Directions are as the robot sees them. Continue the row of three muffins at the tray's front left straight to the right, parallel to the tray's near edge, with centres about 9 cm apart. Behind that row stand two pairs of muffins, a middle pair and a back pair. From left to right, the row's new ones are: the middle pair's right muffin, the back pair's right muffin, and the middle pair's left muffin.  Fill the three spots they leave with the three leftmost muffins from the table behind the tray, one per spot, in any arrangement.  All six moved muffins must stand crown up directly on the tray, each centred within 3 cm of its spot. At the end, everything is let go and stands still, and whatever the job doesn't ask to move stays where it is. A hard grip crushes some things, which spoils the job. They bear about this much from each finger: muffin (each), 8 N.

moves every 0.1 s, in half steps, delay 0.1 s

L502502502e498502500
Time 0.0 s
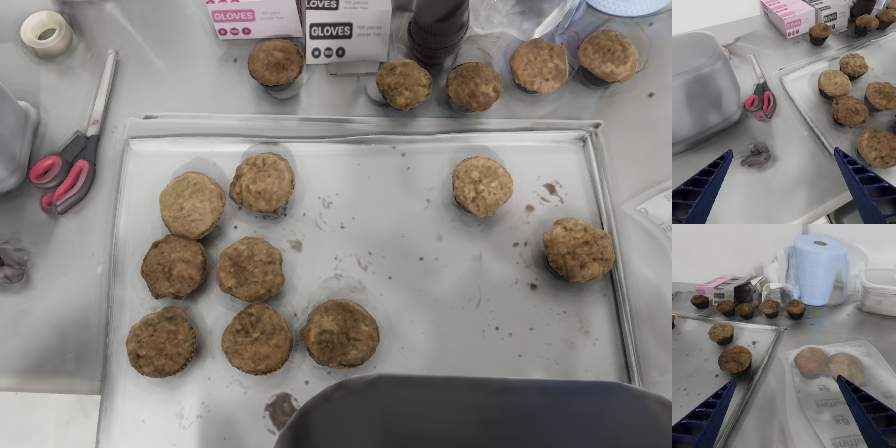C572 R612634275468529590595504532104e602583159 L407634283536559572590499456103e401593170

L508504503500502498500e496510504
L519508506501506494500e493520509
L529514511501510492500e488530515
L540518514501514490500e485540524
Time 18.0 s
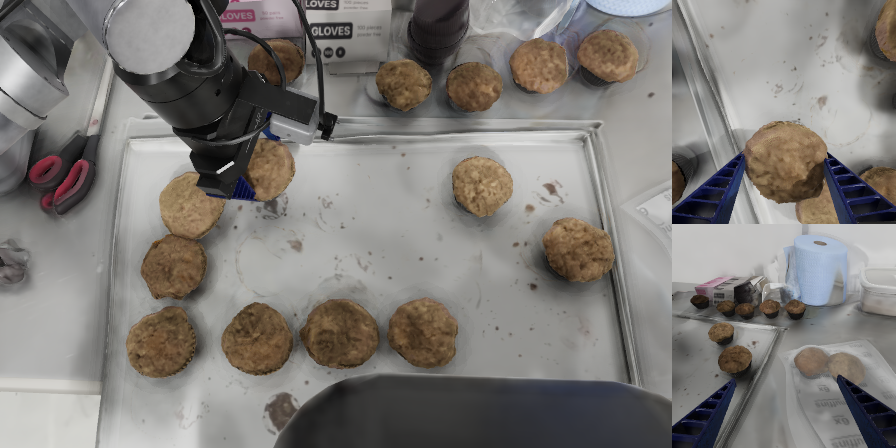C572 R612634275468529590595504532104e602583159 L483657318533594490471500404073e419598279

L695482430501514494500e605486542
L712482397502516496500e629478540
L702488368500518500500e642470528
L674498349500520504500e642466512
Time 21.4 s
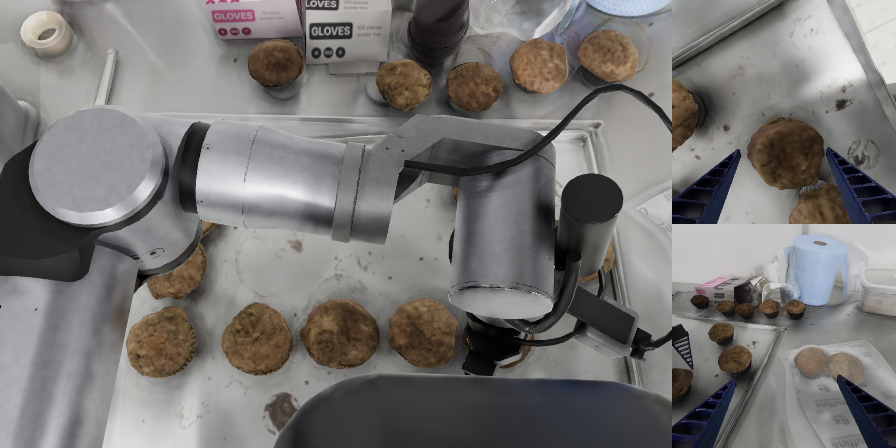C572 R612634275468529590595504532104e602583159 L548663273530594484454500411088e465592286

L500482502
L500476498
L500468500
L500470500
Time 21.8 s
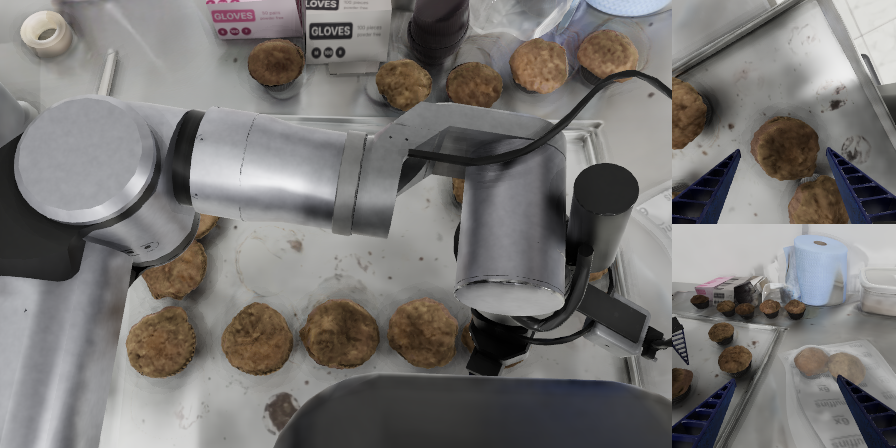C572 R612634275468529590595504532104e602583159 L549658273530594484454500411088e465589286

L500470500
L500482500
L500492502
hold
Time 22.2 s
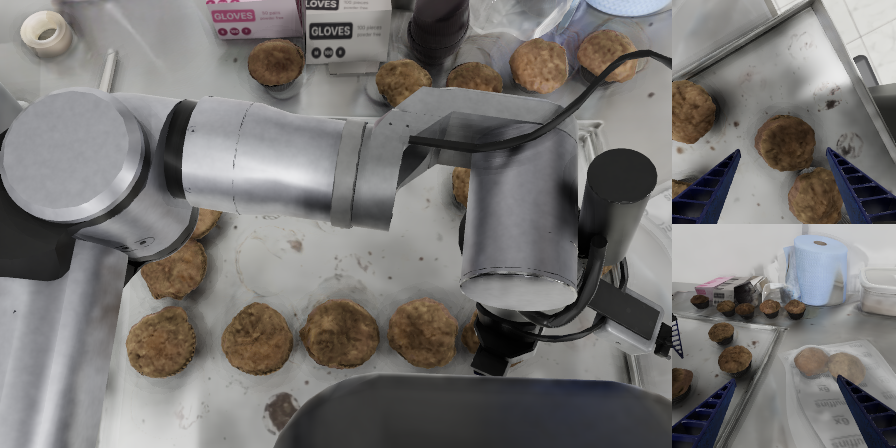C572 R612634275468529590595504532104e602583159 L549654273530594484454500411088e464586286

hold
L498498502500498498500e494502501
L493492511495490494500e476508505
L485484524491482489500e451520508
L474478537486472483500e424530509
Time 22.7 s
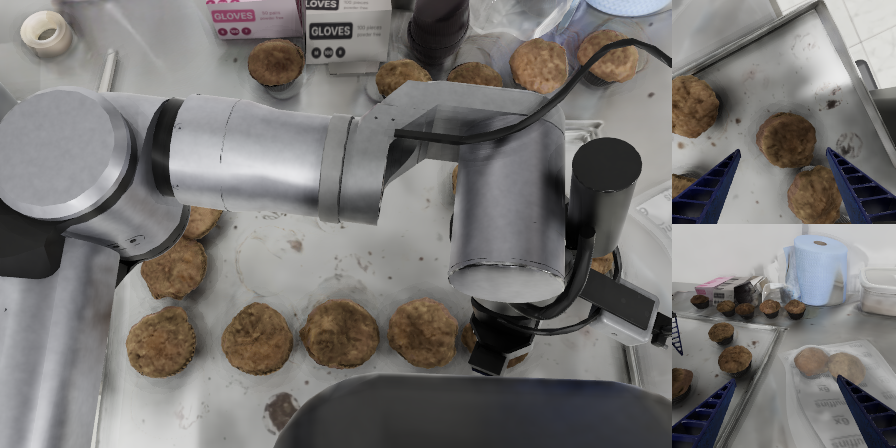C572 R612634275468529590595504532104e602583159 L548653274532593484456499410088e463587286

L459476549483464478500e402540505
L442476561483456476500e383546495
L421480569483450478500e369548481
L400486574484446480500e361544461
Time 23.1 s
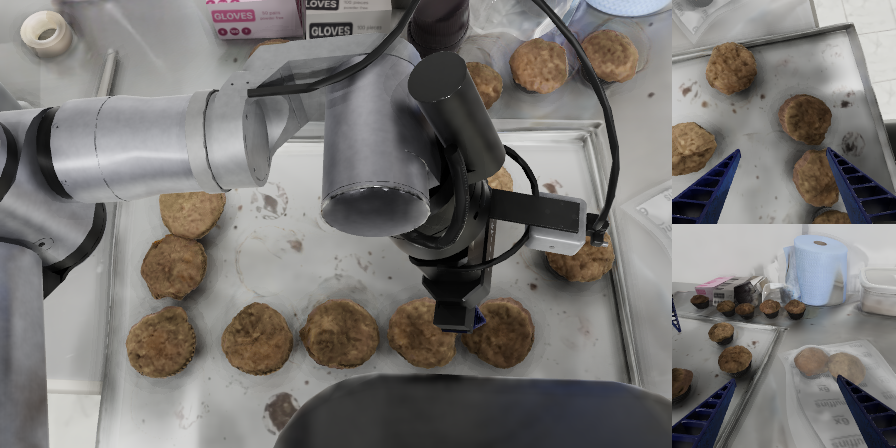C572 R612634275468529590595504532104e602583159 L540648284549586485481494402088e443594287

L377494572486444483500e357538442
L360502564491442489500e358528423
L349510551495442494500e367512408
L343516534498444502500e380494397
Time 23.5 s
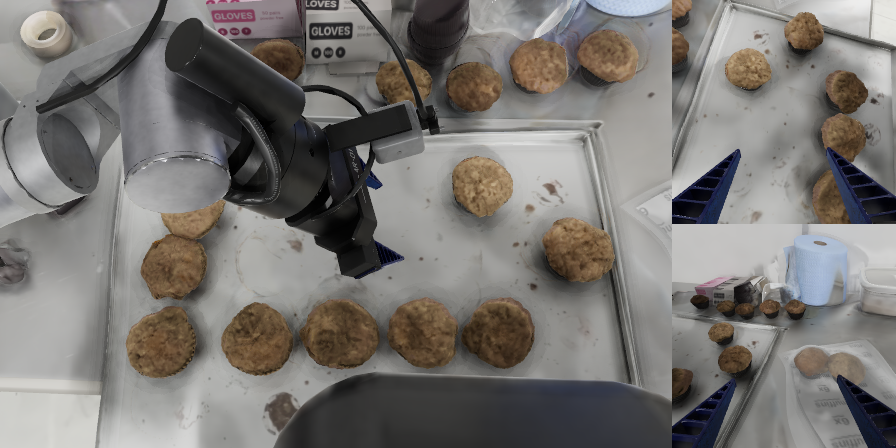C572 R612634275468529590595504532104e602583159 L511646301563578504526484405088e411601273

L341520514499450510500e397474393
L350520495500456514500e418458395
L365520481500462518500e437446403
L382520469500470522500e456438414
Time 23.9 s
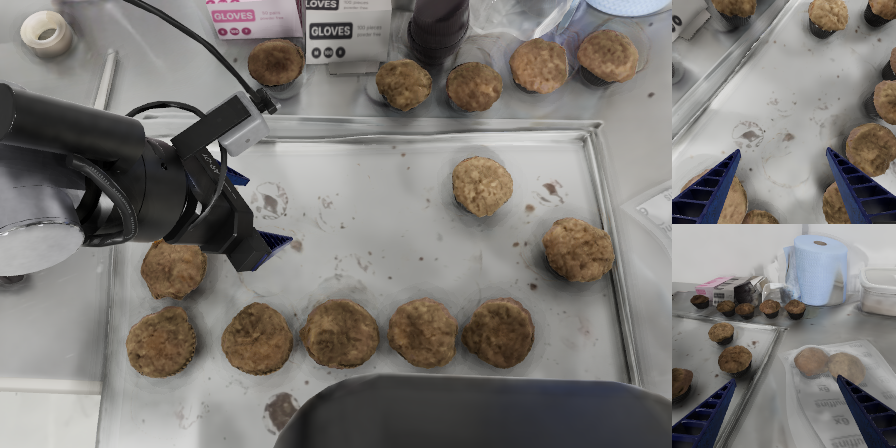C572 R612634275468529590595504532104e602583159 L479650304552582524559486421088e391595253

L401518463500478522500e472434431
L421514463499484522500e484436445
L440512465498490518500e494446462
L459508472500494514500e499460472
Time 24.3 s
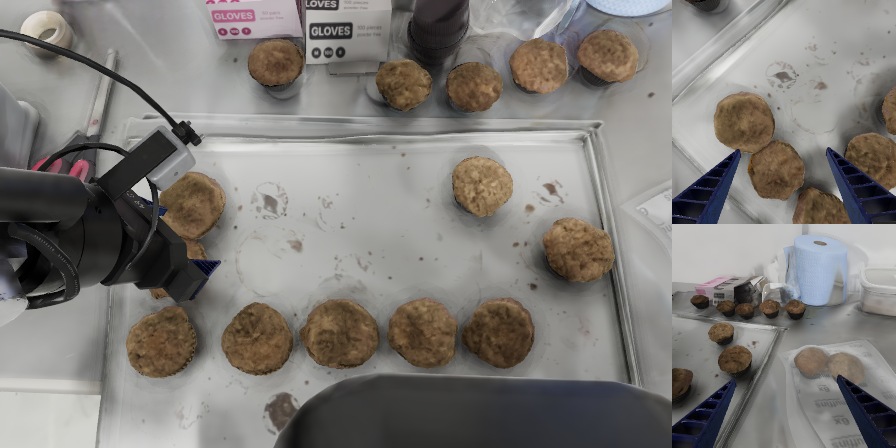C572 R612634275468529590595504532104e602583159 L459653297534589531572496431088e385583239

L478506480499496508500e500476486
L493502493e502490496
hold
hold
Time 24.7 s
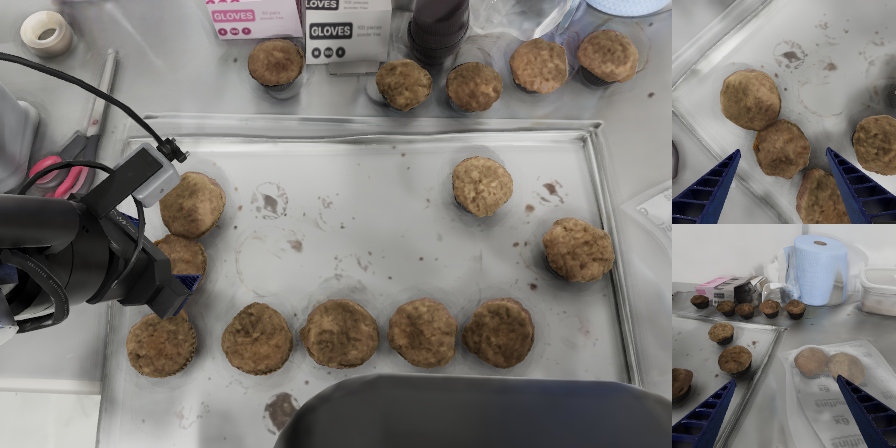C572 R612634275468529590595504532104e602583159 L455654294529591531574500433088e385578236

hold
hold
L498512500
L496524500
L496528498
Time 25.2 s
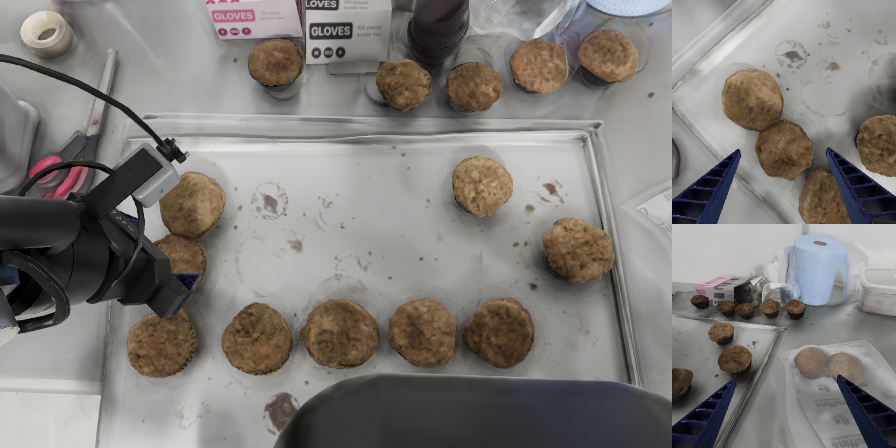C572 R612634275468529590595504532104e602583159 L455655295528590532574501433088e385579236

L498528498
L500528500
L502530498
L502532498
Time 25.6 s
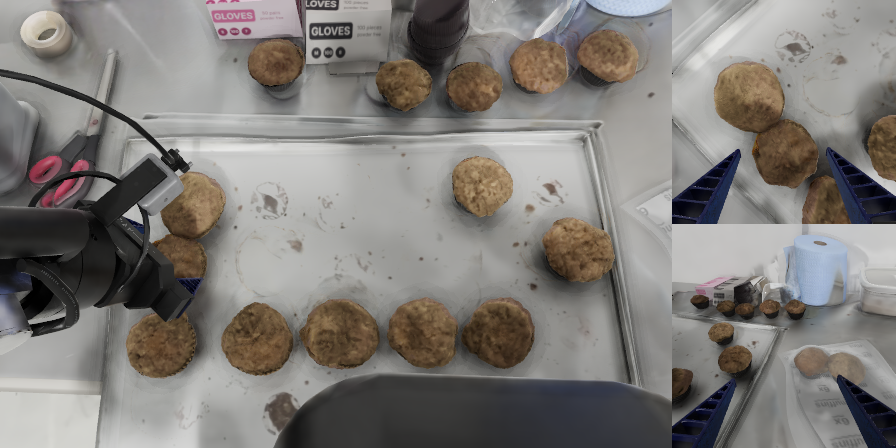C572 R612634275468529590595504532104e602583159 L454661295528590532574500433088e385583236

L502522498
L502522498498500500495
L500526500500500500495
L502520498500500498495
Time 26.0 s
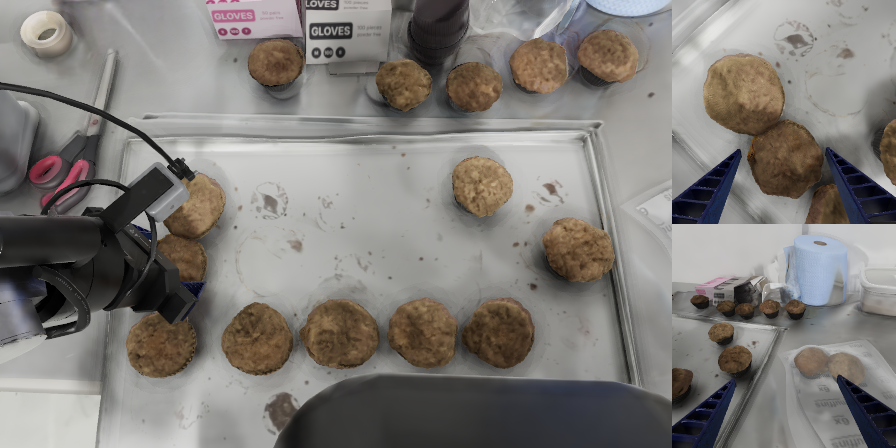C572 R612634275468529590595504532104e602583159 L454666295528591532574501432085e384587237

L502510496498500500495
L500502498498500500495
L502500502500500500495
L500500500500500500495
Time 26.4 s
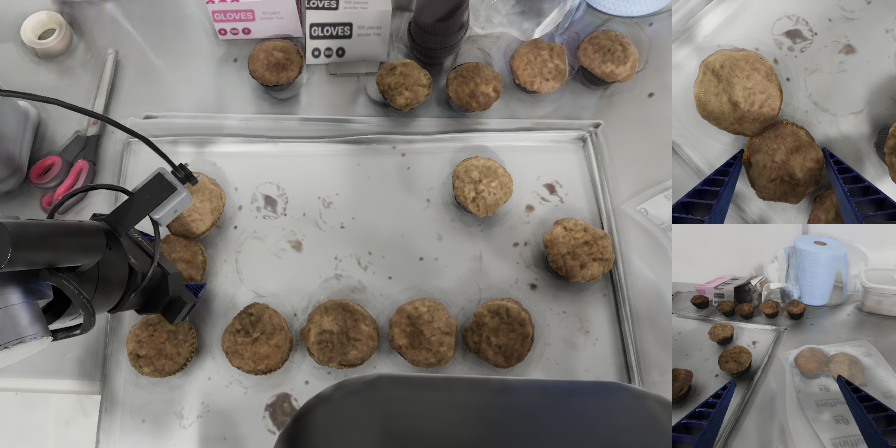C572 R612634275468529590595504532104e602583159 L454667295528591531574500433079e384589237

L502500500500500500495
L500500500500500500495
L500500500500500500495
L500500500500500500495
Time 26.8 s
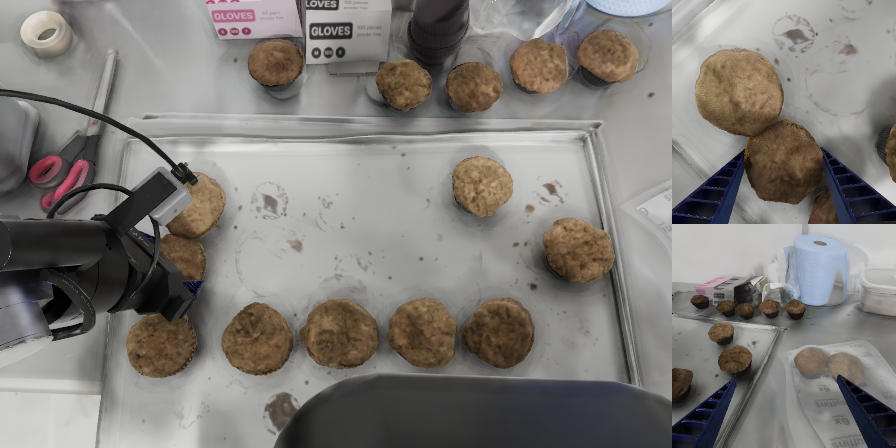C572 R612634275468529590595504532104e602583159 L454667295528591531574500433073e384589237

L500500500500500500495
L500500500500500500495
L500500500500500500495
L500500500500500500495
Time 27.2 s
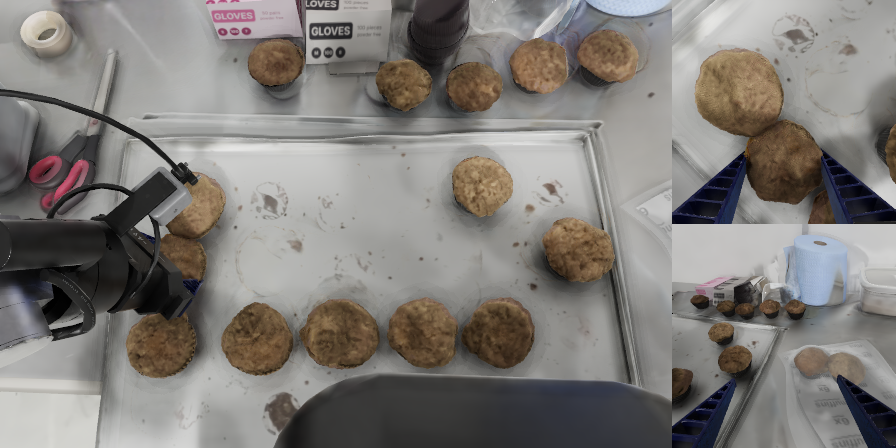C572 R612634275468529590595504532104e602583159 L454667295528591531574500433069e384589237

L500500500500500500495
L500500500500500500509
hold
L500488500
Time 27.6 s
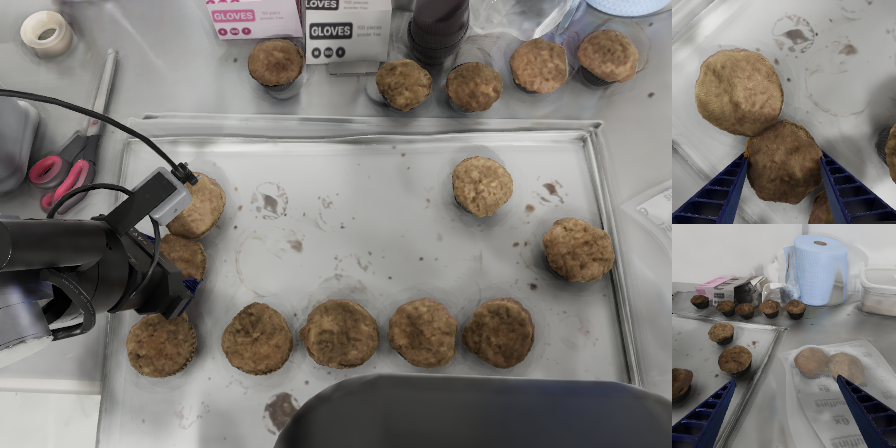C572 R612634275468529590595504532104e602583159 L454667295528591531574500433068e384589237

L500476500
L500468502
L500468502
L498470502
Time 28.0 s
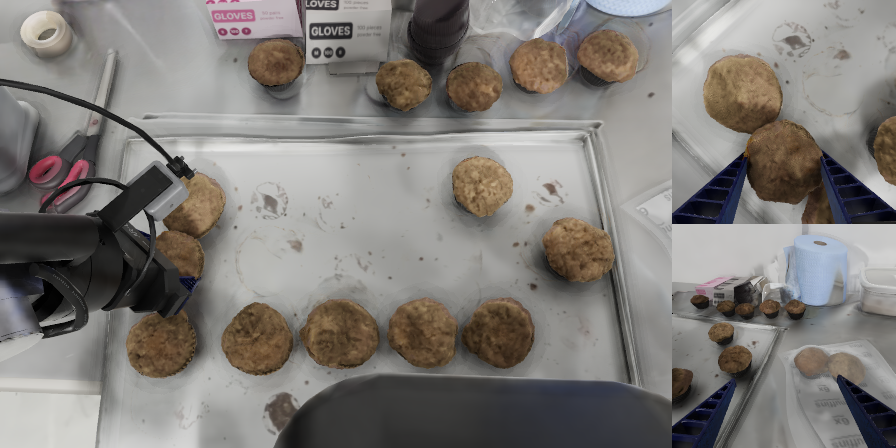C572 R612634275468529590595504532104e602583159 L454663294528591531574499433068e384585237

L498470502
L500468502
L500468502
L500468502
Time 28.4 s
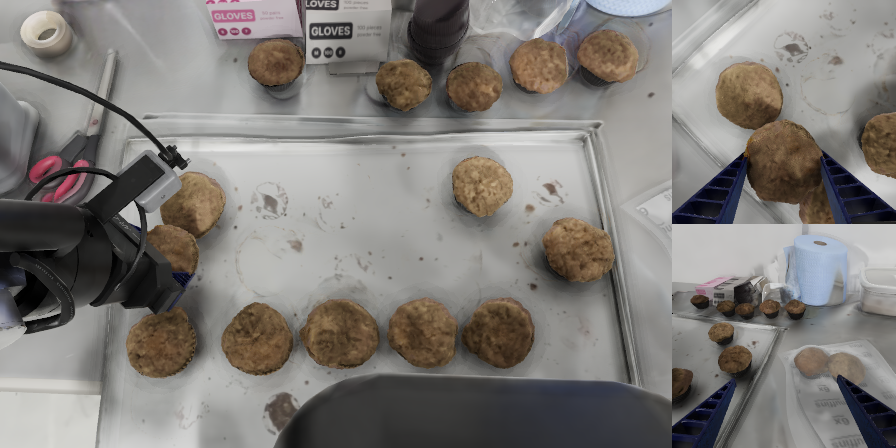C572 R612634275468529590595504532104e602583159 L454657294528591531574500433068e385580236

L500470502
L500470504
L500480504
L498492504
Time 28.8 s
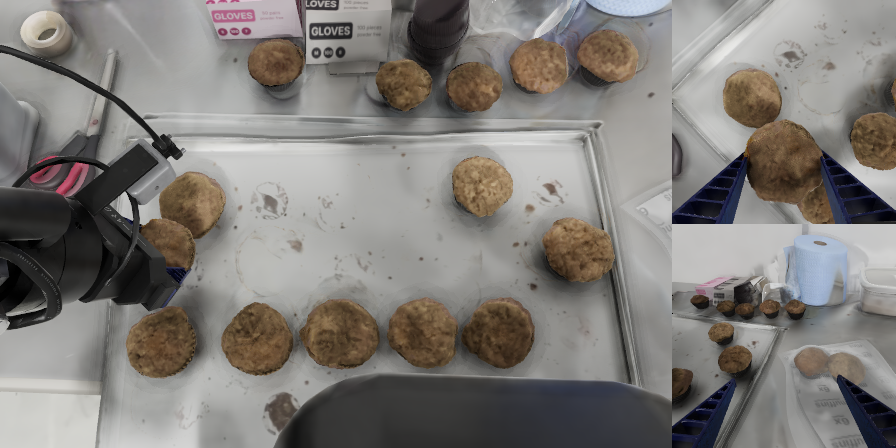C572 R612634275468529590595504532104e602583159 L455652294529591531574500433068e386575235

hold
hold
L500498504500500498500e500498500
L512496513501500494500e498508504
L527494523503498488500e497526512
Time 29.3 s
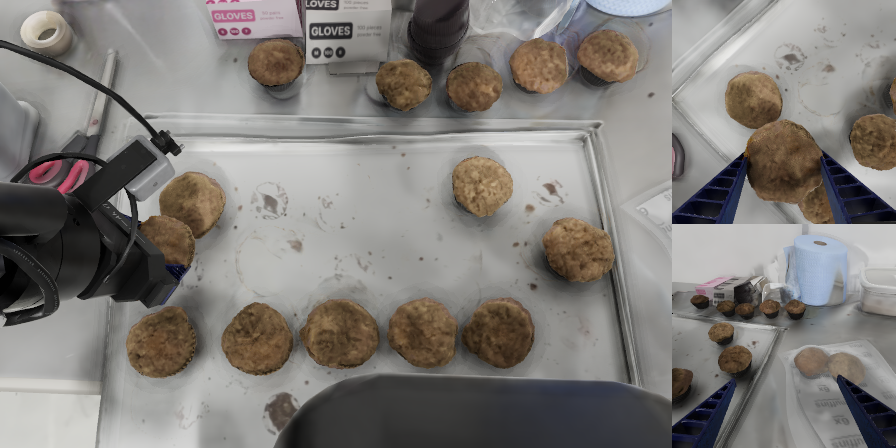C572 R612634275468529590595504532104e602583159 L455651295529590531574499432068e386576236

L544492533504498481500e497546523
L559490542505500477500e502558534
L576488546505502473500e509566545
L594486546503504472500e519570558
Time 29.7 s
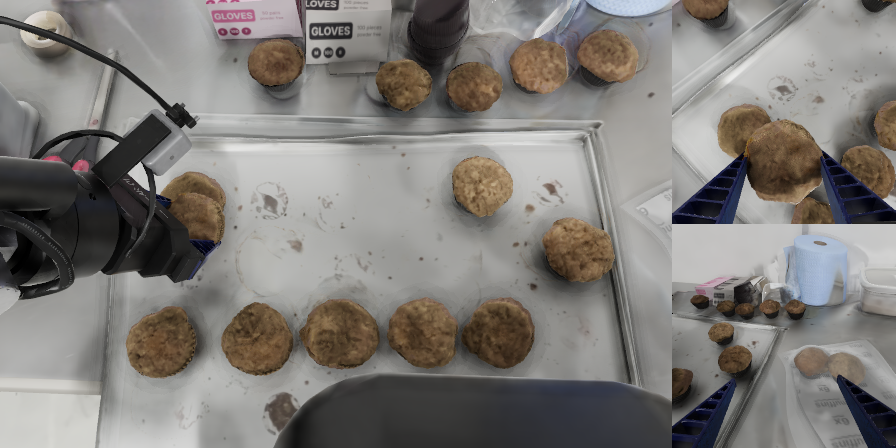C572 R612634275468529590595504532104e602583159 L465649302542585533573491432068e386585241

L611484542501508472500e532570573
L629484534501514474500e548566585
L644484524499520476500e565558593
L658484508498524480500e583546597
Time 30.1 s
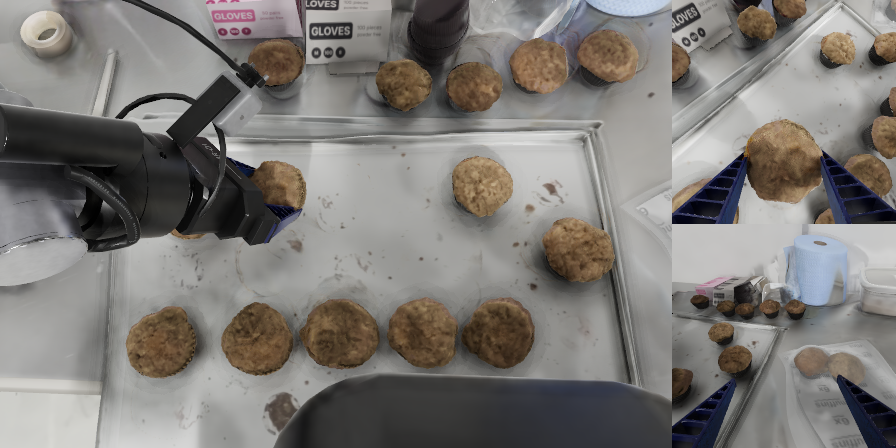C572 R612634275468529590595504532104e602583159 L489647309560574530564477427068e394599256

L668484493500528486500e600532599
L674490470501530492500e616518596
L670496453504532500500e626502584
L662502437507536505500e635488573
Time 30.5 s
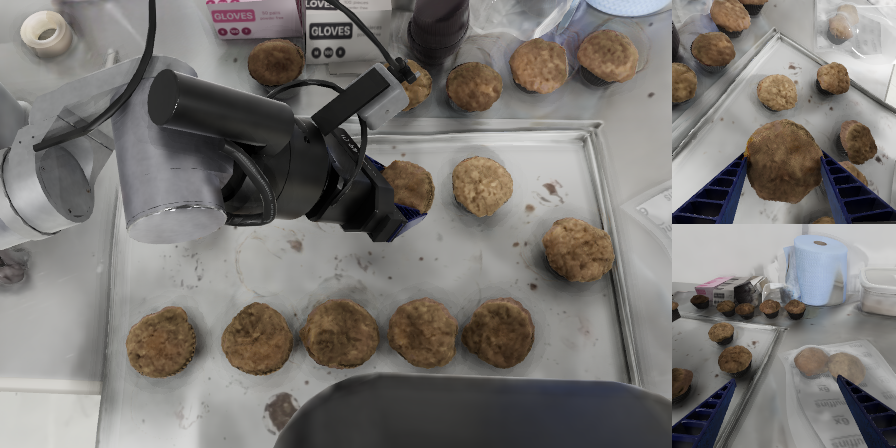C572 R612634275468529590595504532104e602583159 L524644306571569516546472416068e415605275

L649510427509536509500e637478557
L630518421514534513500e635470541
L614526419516532516500e630466526
L594530421518530516500e622464512
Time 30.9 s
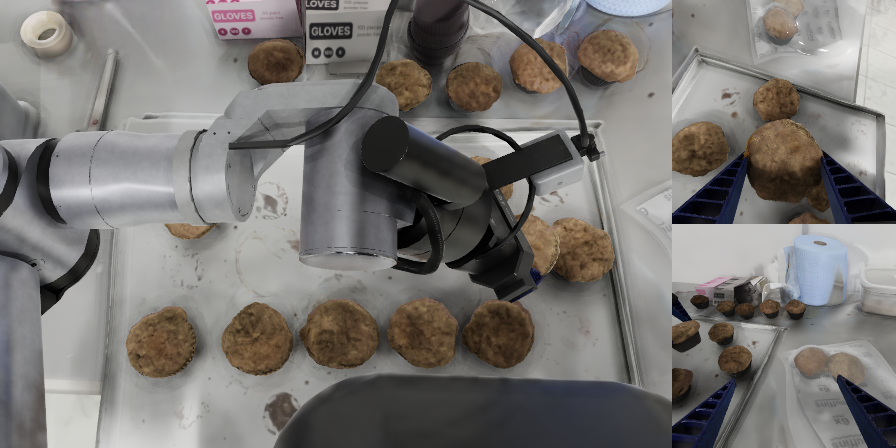C572 R612634275468529590595504532104e602583159 L554647290568573503525481405068e442601286

L573534431518526516500e607466500
L554534444518520516500e590470494
L541530455515516512500e573476490
L527524469513512509500e551482490
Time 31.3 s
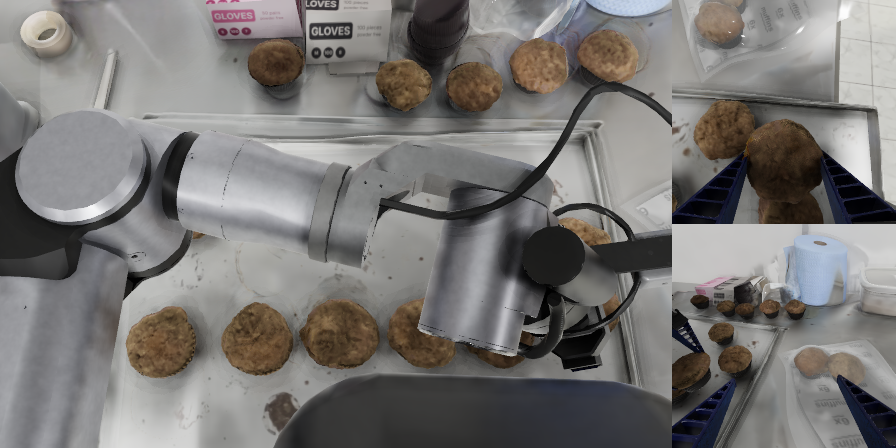C572 R612634275468529590595504532104e602583159 L568654276560580501509495401068e463595286

L514514484509508505500e529490493
L506504495e514496496
L502500500
hold
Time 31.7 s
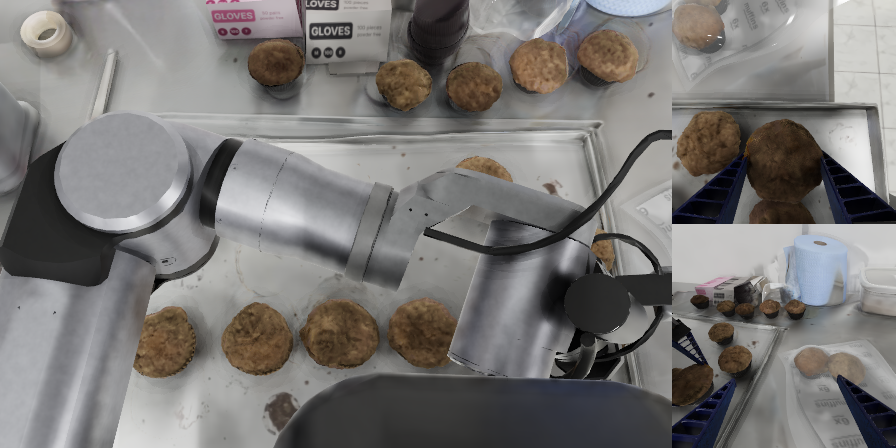C572 R612634275468529590595504532104e602583159 L570656273558582502504500400068e468593285

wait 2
L502512498
L502526498
L500520500
L500518500
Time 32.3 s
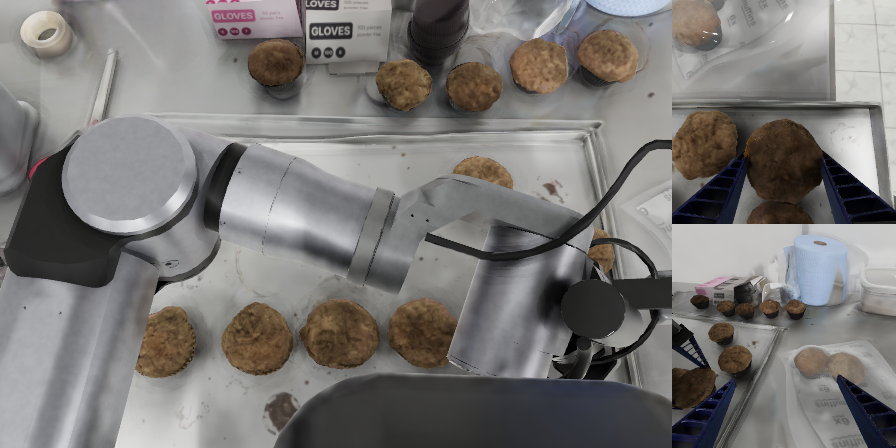C572 R612634275468529590595504532104e602583159 L571659273557582502504500400068e469594285

L500524500
L500524500
L500520500e504498500
L502520500e504496500
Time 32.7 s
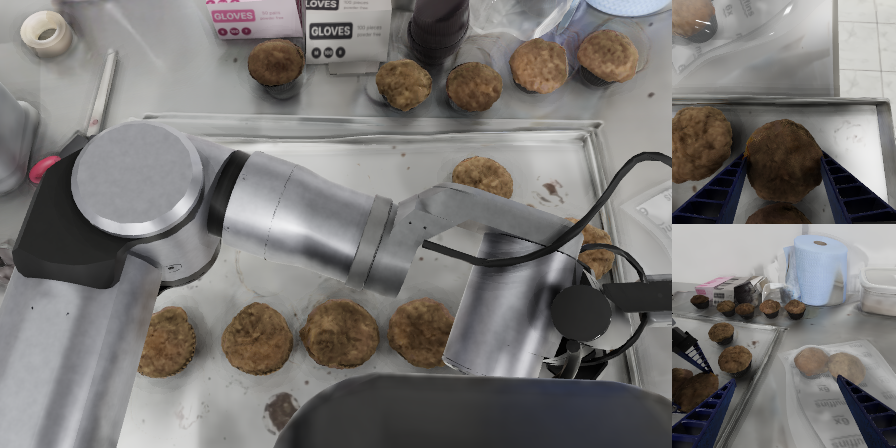C572 R612634275468529590595504532104e602583159 L571663273557582502504500400068e469596285

L498518502
L498510502
L500504500500498500514
L502502500500500500511
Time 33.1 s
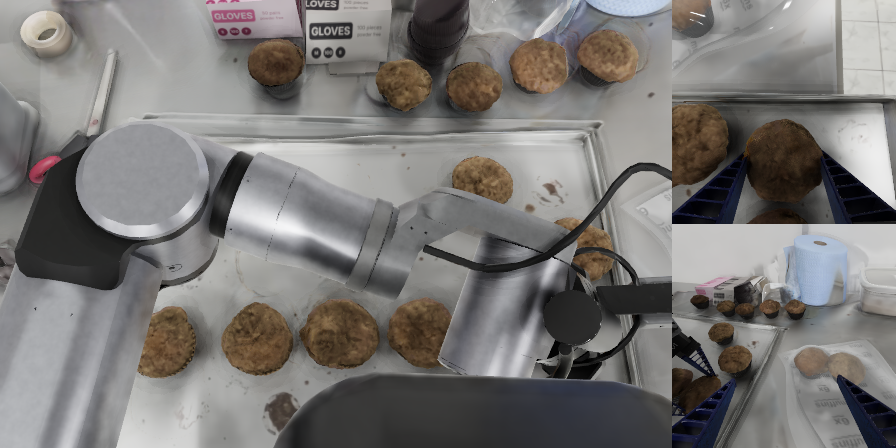C572 R612634275468529590595504532104e602583159 L570665273557582502504500400068e469596285

L502502498500500500505
hold
hold
hold
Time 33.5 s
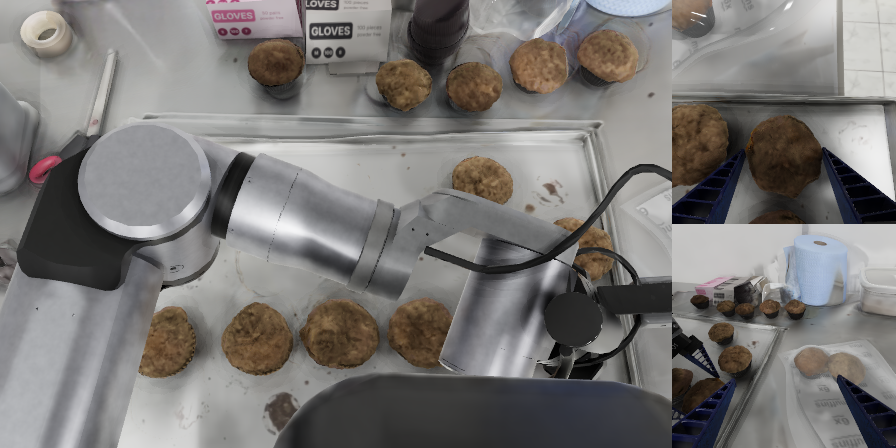C572 R612634275468529590595504532104e602583159 L571666273557582503505500400079e469596285

L500488500
L500476500
L500468502
L498468504
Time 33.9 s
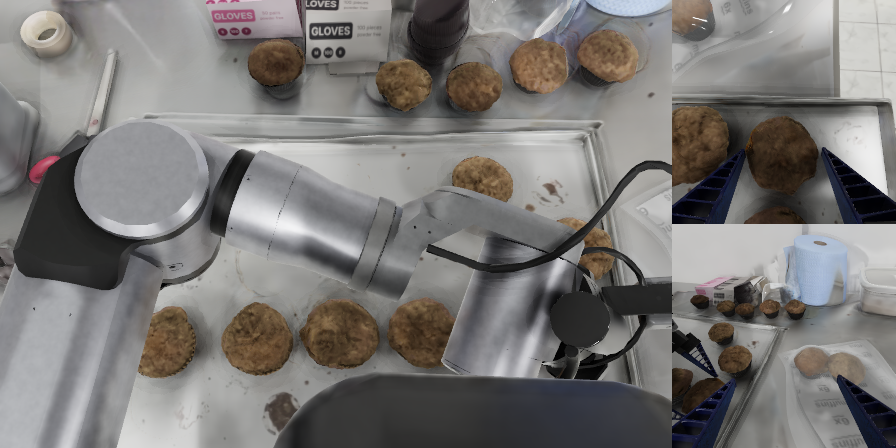C572 R612634275468529590595504532104e602583159 L571663273557582502505500400079e469595285

L498468502500500500507
L500468502500500500507
L500468504e500468500
L500468504e498468500
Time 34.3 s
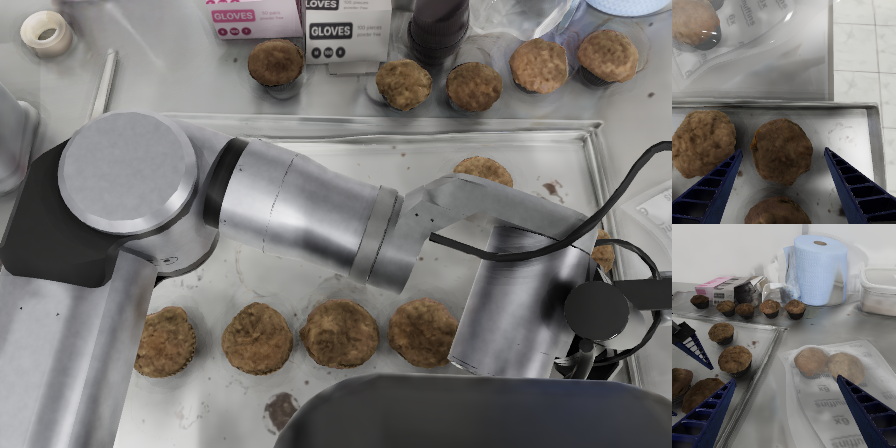C572 R612634275468529590595504532104e602583159 L571657273557582502505499400085e469591285

L499468506
L498468504
L500476504
L500488502
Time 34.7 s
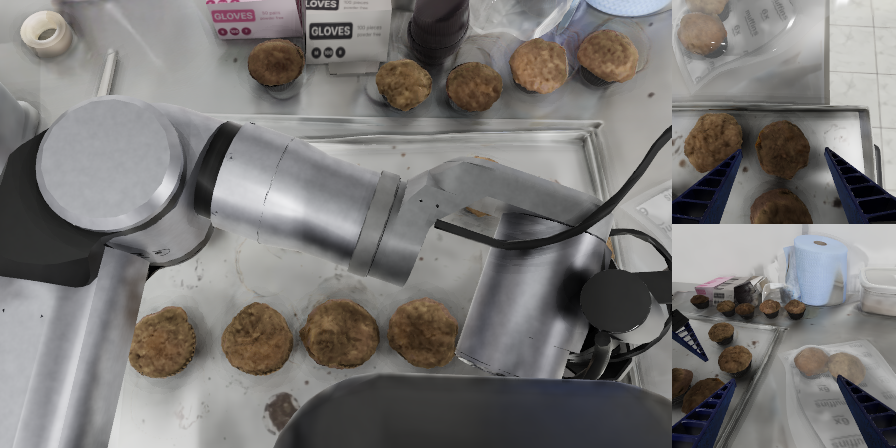C572 R612634275468529590595504532104e602583159 L571651273557582502505499400085e469587285

L498496504
L498498504
hold
hold
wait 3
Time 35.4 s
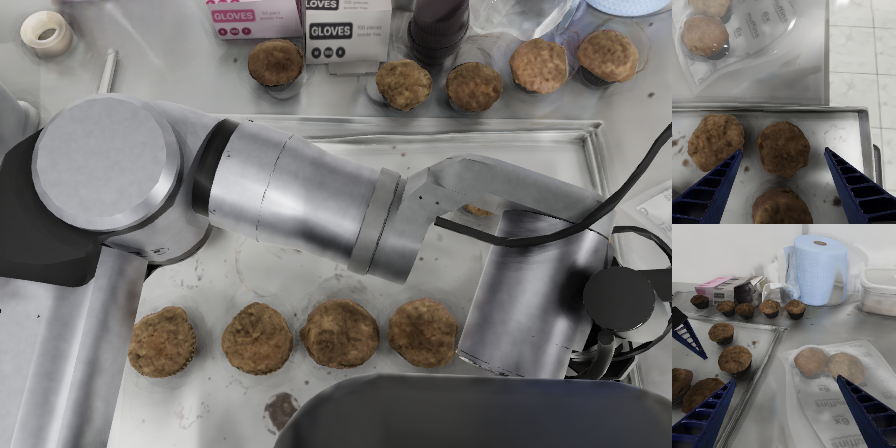C572 R612634275468529590595504532104e602583159 L571650273557582502505500400085e469586285

hold
L499500510500498500500e500498500
L496504539500490502500e498498500
L491510578501480506500e498500500
L479512615499470508500e496500500
L466514641499462510500e492500503
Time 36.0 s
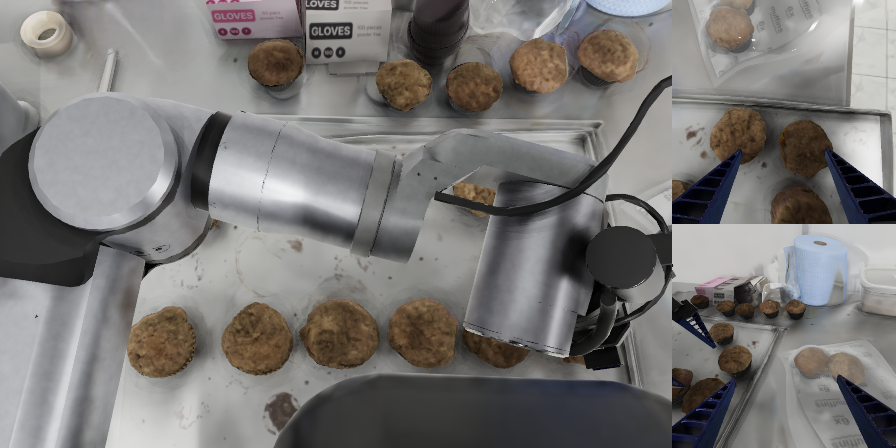C572 R612634275468529590595504532104e602583159 L569651284555583508514500401085e468586285

L450516661499458510500e490500503
L432514667497454510500e490500503
L414512669495450511500e488500503
L401510660495452509500e488500503
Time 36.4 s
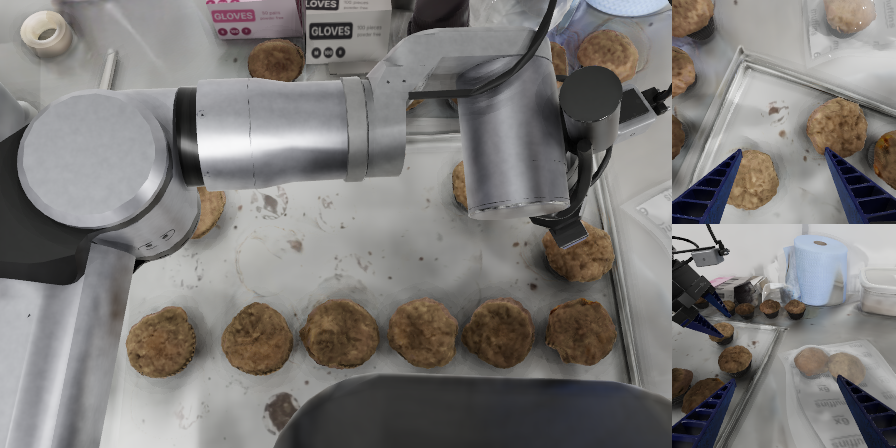C572 R612634275468529590595504532104e602583159 L558654316544587521543500410085e466585286

L392506649497454506500e486500504
L390502631496454504500e488500503
L397500606496460504500e492502501
L409498583496468502500e494502501
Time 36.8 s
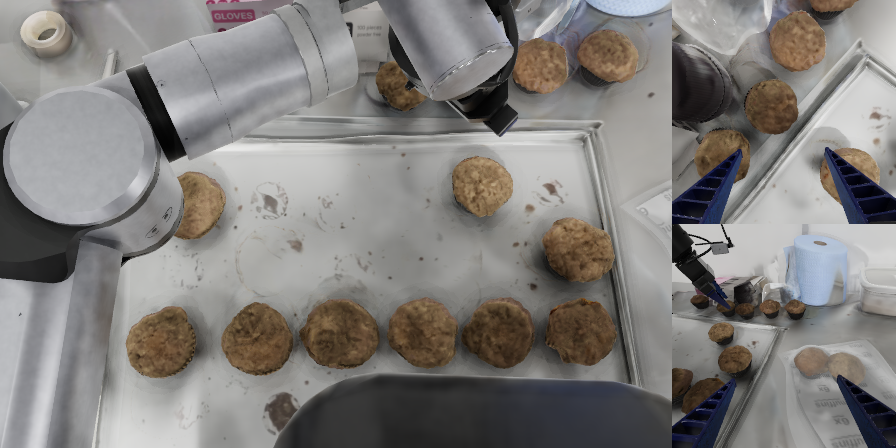C572 R612634275468529590595504532104e602583159 L537654344531590531570500428085e464585286

L428498558496476500500e494502501
L456500535498486502500e498500500
L483504512500494502500e500502500
hold
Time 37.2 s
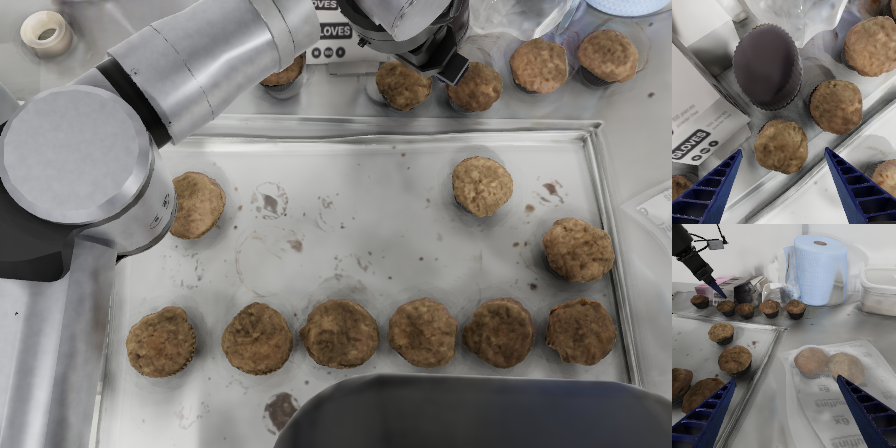C572 R612634275468529590595504532104e602583159 L524654355526591534579500439085e463585286

L502502498
hold
hold
L496514502
L494524505
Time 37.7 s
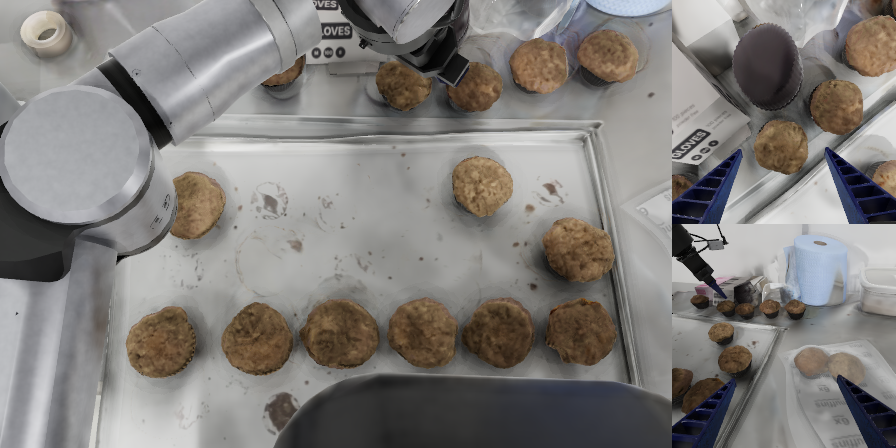C572 R612634275468529590595504532104e602583159 L524654355526591534579500439085e463586286

L494528505
L500528502
L502530500
L502532498
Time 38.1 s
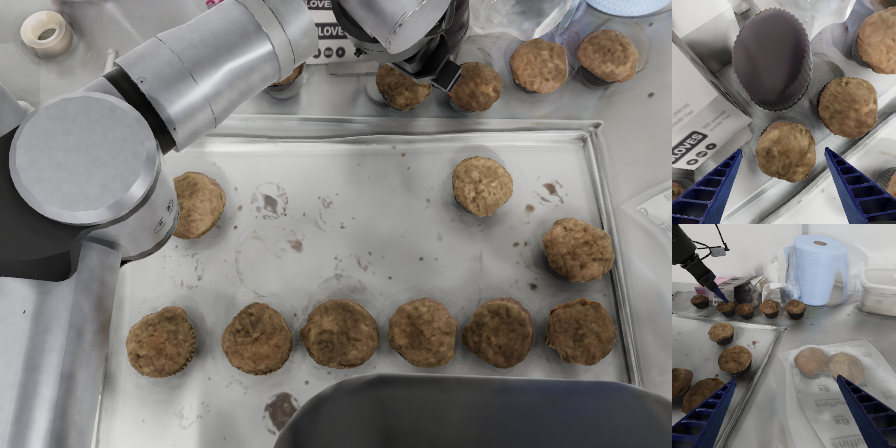C572 R612634275468529590595504532104e602583159 L523659356525591534580500440085e463588286

L502532498
L502522498
L502522498500500500495
L502526500500500500495
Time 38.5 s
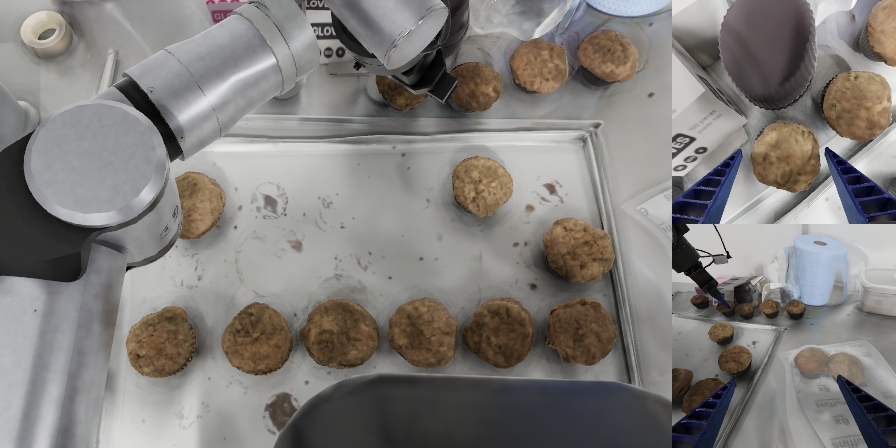C572 R612634275468529590595504532104e602583159 L523664356525591534580500440084e463591286

L502522496498502500495
L502510498500502500495
L504502500500500500495
L502500498500500500495
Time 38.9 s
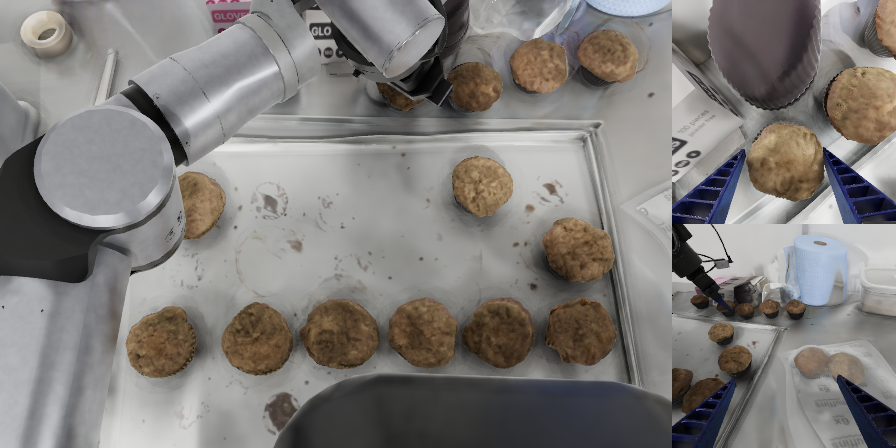C572 R612634275468529590595504532104e602583159 L523667356526591534579500439077e464593286

L502500498500500500495
L502500500500500500495
L500500502500500500495
L502500500500500500495
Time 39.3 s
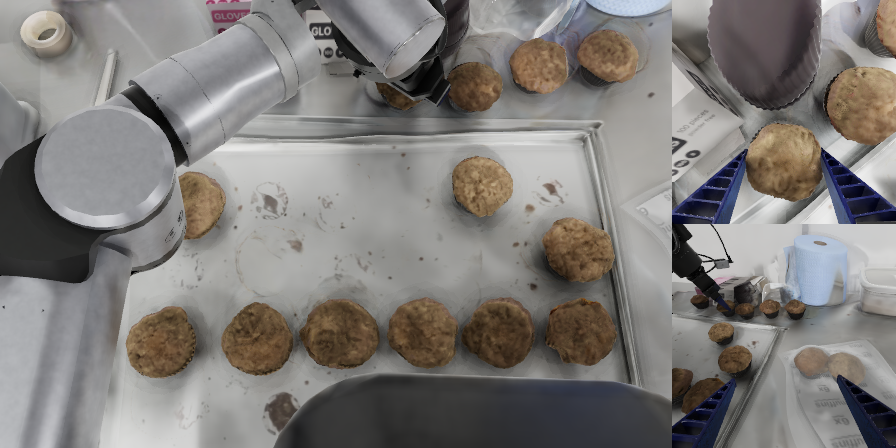C572 R612634275468529590595504532104e602583159 L523667356525591534580500439071e464593286

L502500498500500500495
L502500498500500500495
L500500500500500500495
L498500500500500500495
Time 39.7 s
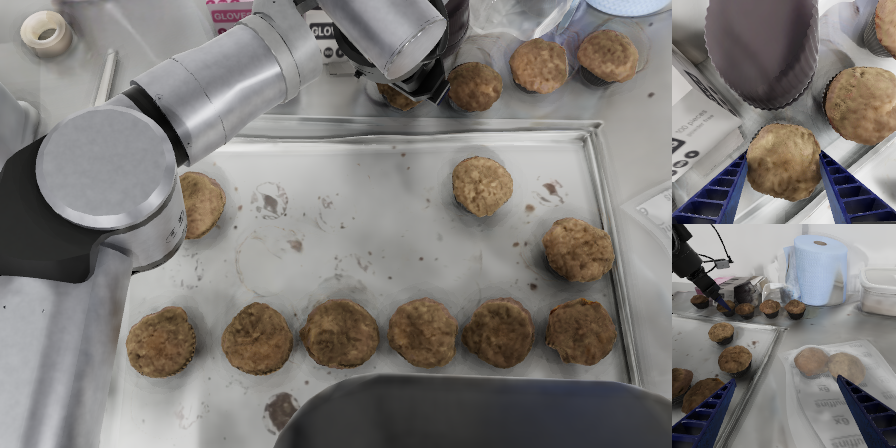C572 R612634275468529590595504532104e602583159 L524667356525591534579500439067e464593286

L500500500500500500495
L500500500500500500509
hold
L500488500
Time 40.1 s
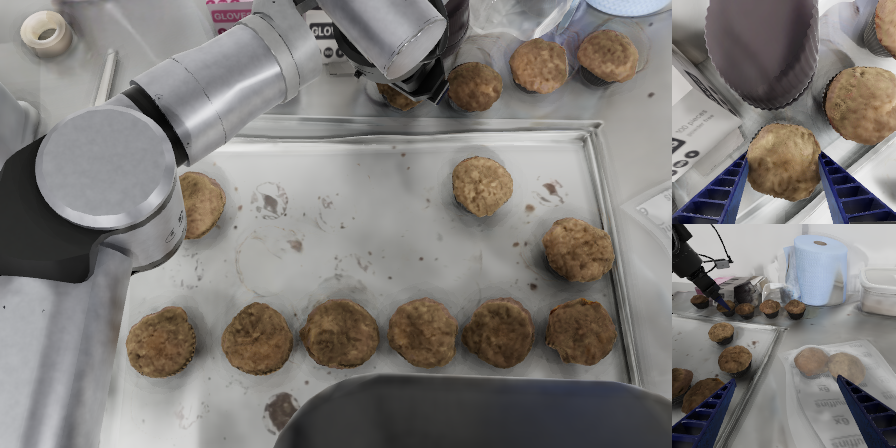C572 R612634275468529590595504532104e602583159 L524667356525591534579500439065e464592286

L500476500
L500468502
L500468502
L502468500
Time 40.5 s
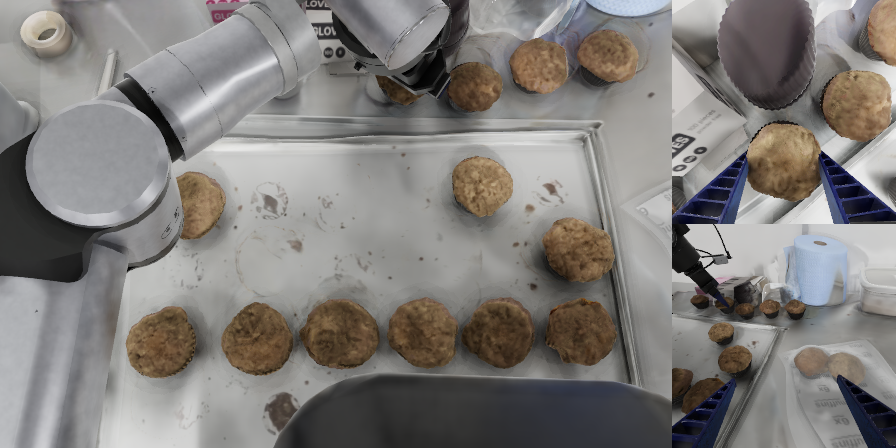C572 R612634275468529590595504532104e602583159 L523663356525591533580500439065e464590286

L502466500
L502468500
L500468502
L502468500
